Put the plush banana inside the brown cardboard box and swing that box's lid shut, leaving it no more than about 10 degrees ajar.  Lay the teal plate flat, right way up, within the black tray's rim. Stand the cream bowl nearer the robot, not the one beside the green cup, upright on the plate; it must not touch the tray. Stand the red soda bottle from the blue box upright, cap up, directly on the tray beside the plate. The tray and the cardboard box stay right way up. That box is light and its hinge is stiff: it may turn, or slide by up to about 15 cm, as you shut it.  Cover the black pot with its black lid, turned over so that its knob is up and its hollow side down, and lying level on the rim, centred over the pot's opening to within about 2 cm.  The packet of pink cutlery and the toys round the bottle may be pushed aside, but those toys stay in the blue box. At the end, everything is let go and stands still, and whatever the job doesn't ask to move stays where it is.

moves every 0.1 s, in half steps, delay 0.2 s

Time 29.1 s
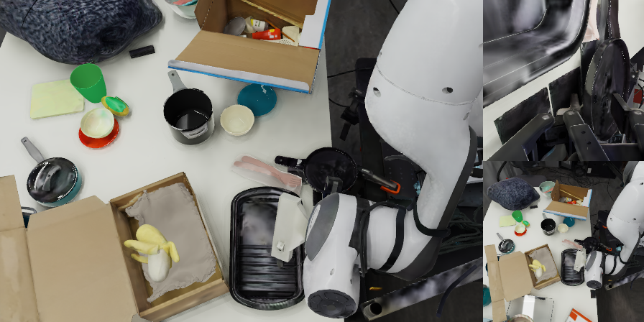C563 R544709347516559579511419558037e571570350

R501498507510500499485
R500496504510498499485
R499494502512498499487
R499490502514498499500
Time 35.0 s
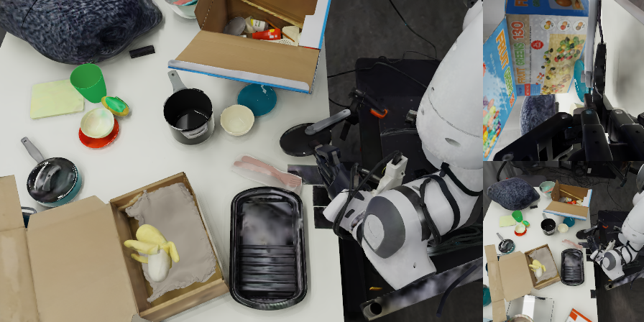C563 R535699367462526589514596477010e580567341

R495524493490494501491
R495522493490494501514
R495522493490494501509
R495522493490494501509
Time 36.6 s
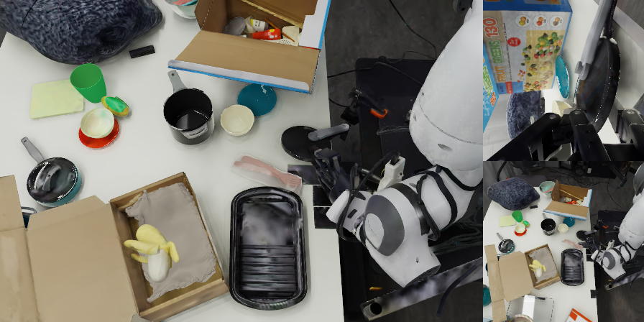C563 R536706366459534585515594469027e578568342

R509498480456498476500
R512490473463496480500
R515490467470494484500
R518488471481494490500
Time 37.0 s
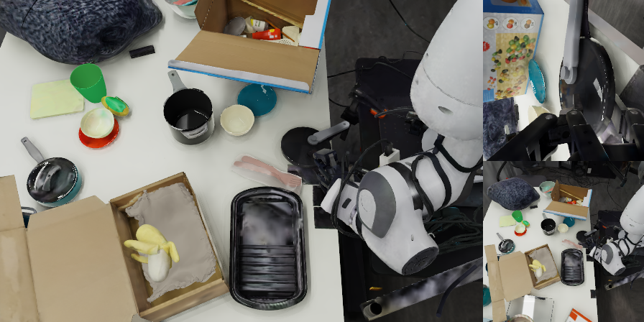C563 R536710364465552578522585452032e582563348

R516486475487496491500
R516486479490498493500
R515484481493500492500
R514484483495500493500
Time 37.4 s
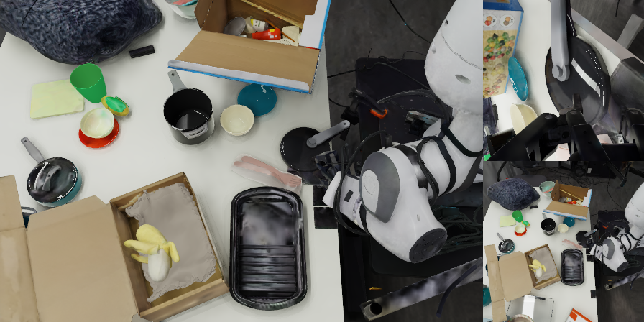C563 R538710360466563570527578443032e587559353

R515484481495500493500
R512484486496498495500
R509484491
R506484497
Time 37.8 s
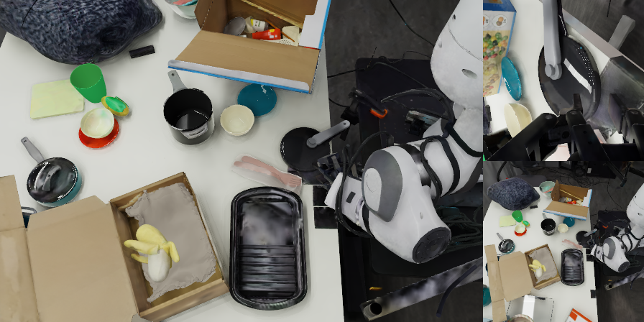C563 R539710357467566568528575441032e588558353

R505484498
R505484498
R505486498
R503490499
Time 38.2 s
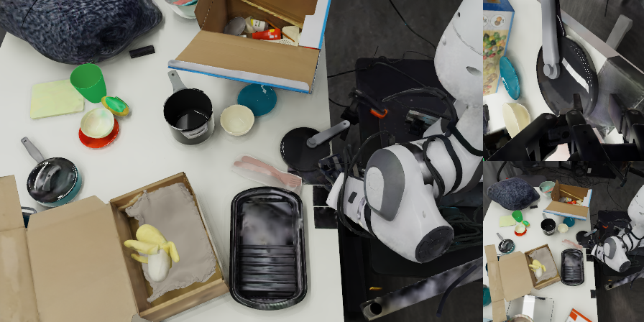C563 R539710357467566567529575440032e589558354

R503494499
hold
hold
hold
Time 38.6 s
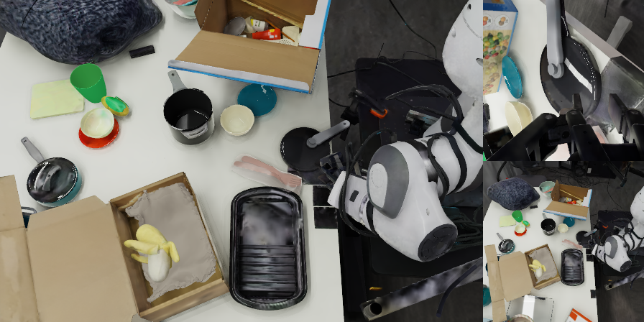C563 R540708357467567567529575440032e592557355

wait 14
R496500498
R496500498
R496496500500500496500
R497494501501500489500
R497486505500500475500
R495478509501498464500
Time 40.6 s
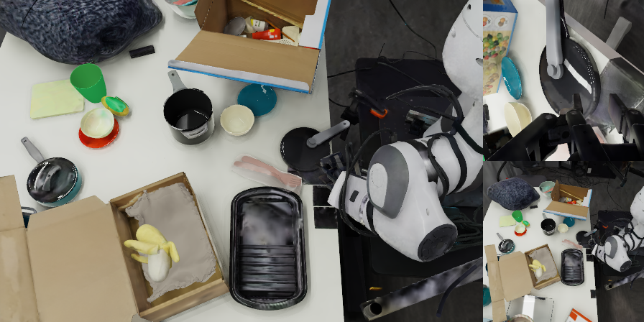C563 R540708357468567567530574440032e591557355

R491472516499498456500
R489468521499496452500
R487468525498496449505
R488472527498496449505
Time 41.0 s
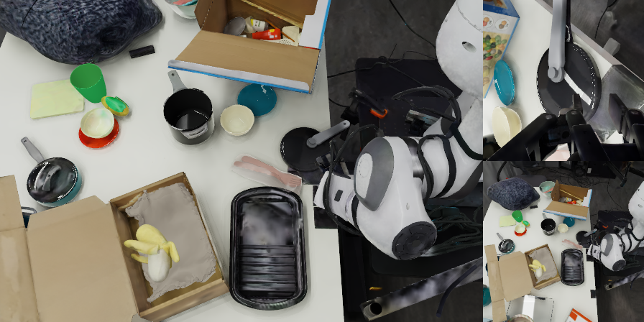C563 R540707357482571568543568440032e591556357

R487476529499498447506
R487478532502498446500
R488482530503498445500
R489488528503498445500
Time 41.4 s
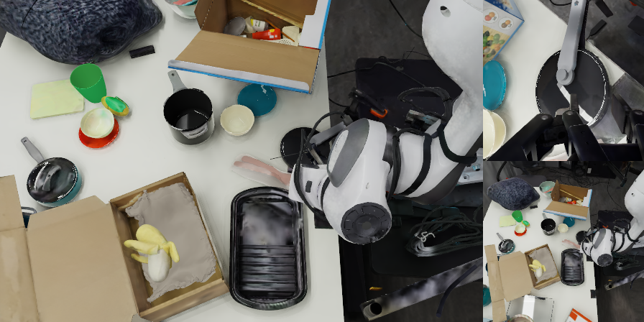C563 R539705360500575566559553439039e591556359

R488496527503498443500
R488498527503500443500
R488500527504500441500
R488500527503500445500
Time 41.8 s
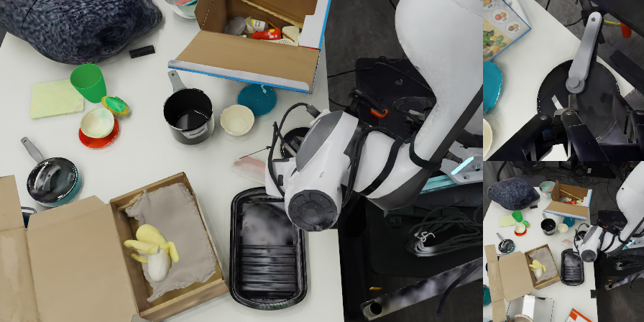C563 R537702364520573565571535439040e585558360

R491502520503500456500
R492500519503500465500
R497496519504498468500
R496492520504498468500
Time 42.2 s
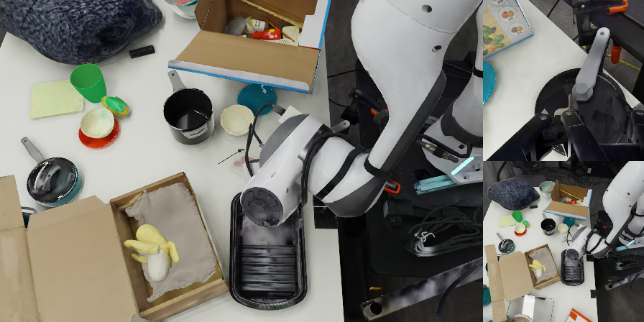C563 R536703368536567565578516440040e576563360

R497492519503500474500
R497492519503500477500
R498492517502500479500
R500490513502500483500
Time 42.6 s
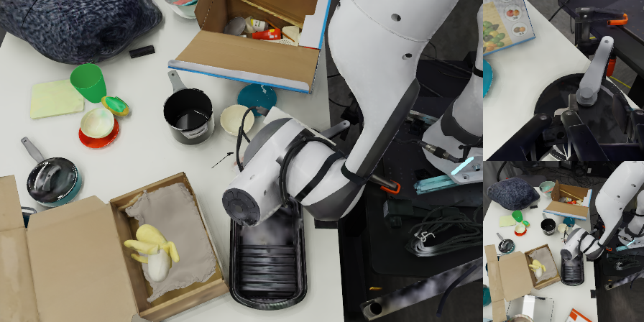C563 R535704370544562565580506440040e571567360

R500490509504500488500
R501490507504500493500
R502488505506500494500
R503488506505502496500
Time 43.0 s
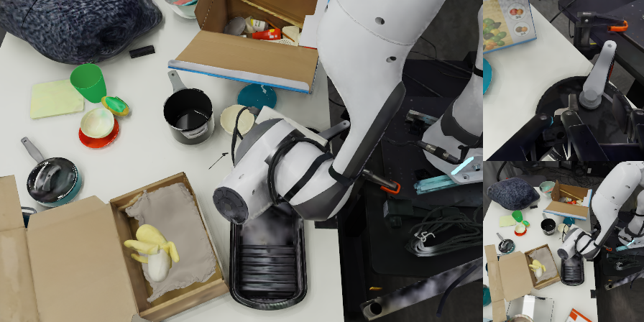C563 R535704371548559565581500441040e568569360

R502486505505502496500
R501490503
R501494503
hold
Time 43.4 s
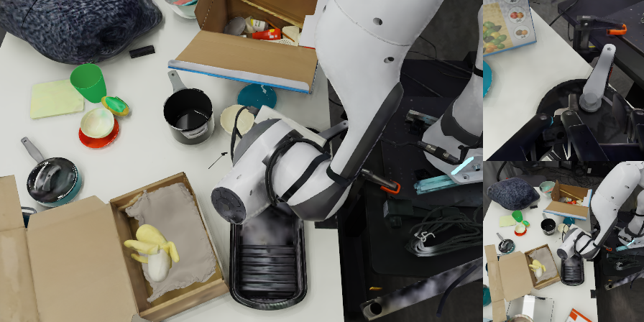C563 R535703372549558565580500440040e568569360

hold
hold
hold
hold
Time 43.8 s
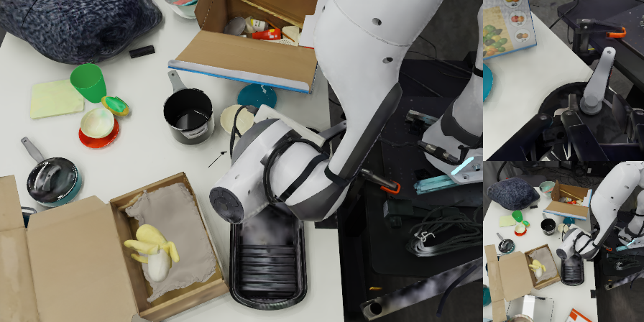C563 R535703372550557566580499440040e568569360

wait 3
R503504504
R506508506
R509516512
R513522514
R516526517
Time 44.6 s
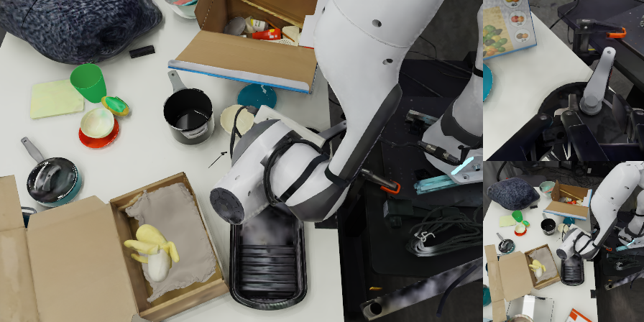C563 R535703372550557566580499440040e568569360

R513524514
R511524513
R509524514
R509526514499498506500
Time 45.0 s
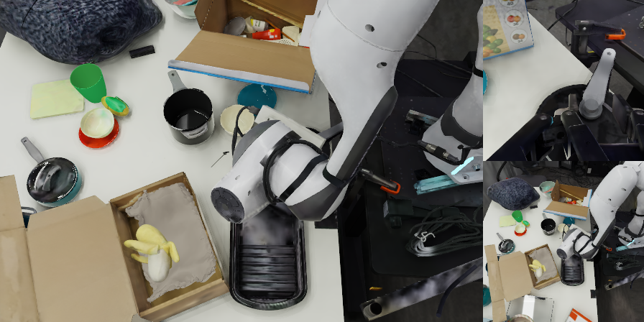C563 R537705374551555566579498439040e566570360

R509524514499498506500
R507522513499498506500
R505522512499496506500
R503518511499496506500
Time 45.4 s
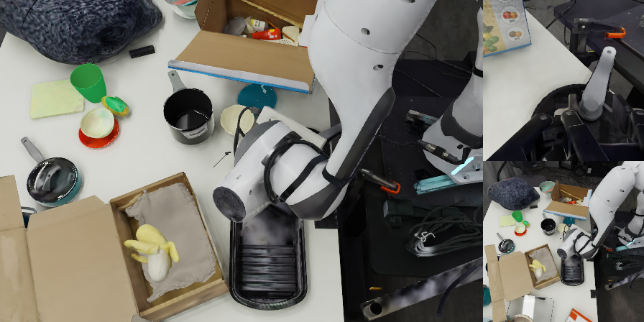C563 R538707374552555565579498439040e566571360

R501516510501496507500
R501512512501496507500
R499512511501498507500
R499510511501498507461
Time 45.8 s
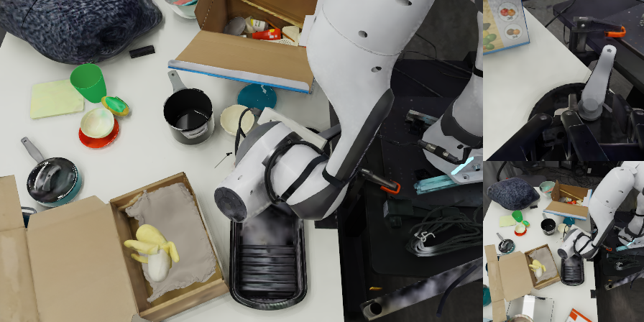C563 R538708375552555565579497439040e565571360

R500510509501498507461
R501510507499498506464
R503506506500498504475
R503502504498498504485
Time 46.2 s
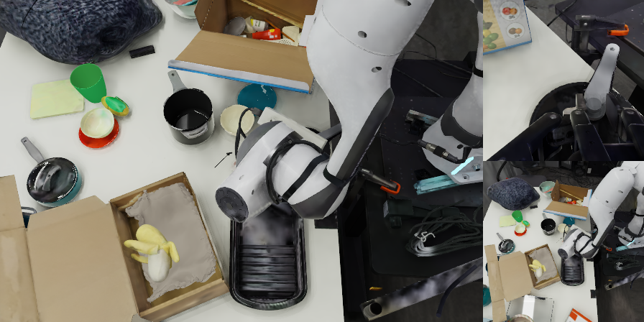C563 R538709375551556566580499440021e565571360

R502502501498500504486
R503502499499500502486
R501502498499500502486
hold
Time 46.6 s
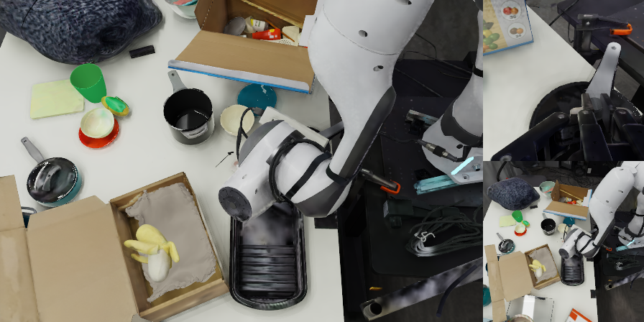C563 R538709376550556566580500440015e565571360

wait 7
R495490497
R488478496499498502490
R460452494501490503490
R436426493501484503490
R406404493504478502490
R386390493504472500490
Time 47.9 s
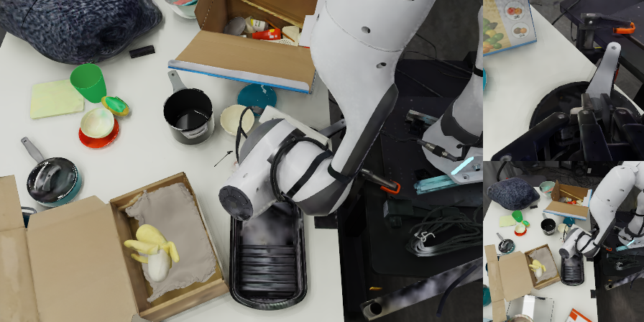C563 R536708376547557567581502442015e567570360

R386394500505474498490
R395406505506476497490
R407418509506478494490
R410430515506480492490
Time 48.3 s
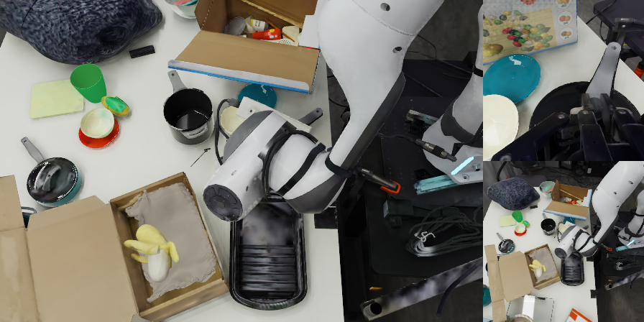C563 R520696376535560572588506452015e570567361

R411436522505482491490
R411440527505484491490
R409450535503484490490
R408458539501486489490
